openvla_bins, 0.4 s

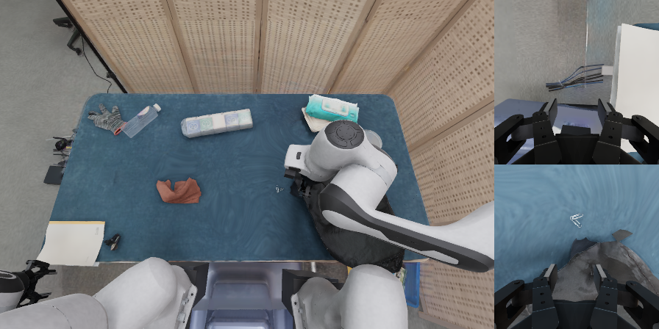R 186 61 730, 0 36 93, 28 -89 35, 45. L -627 375 699, -1 40 92, -2 -92 40, 50. Camera 851, 0 -36 -93

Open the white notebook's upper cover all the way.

108 137 167 128 98 49 157 129 128 152 127 129 128 151
